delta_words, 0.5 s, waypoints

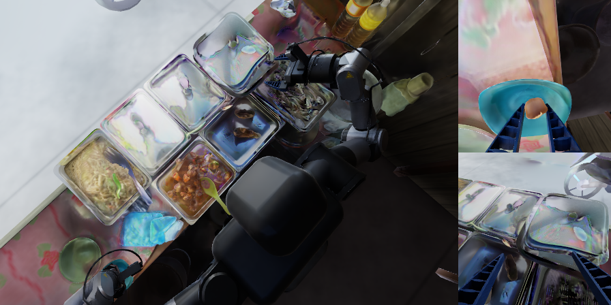R 165 761 449, -75 58 32, 39 -1 92, 101. L -461 1009 -364, -10 98 -16, 54 -8 -84, 28. Camera 1049, 0 98 17, 100 0 0

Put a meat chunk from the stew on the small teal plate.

L down 14 near 5 tipaway 0 open 12
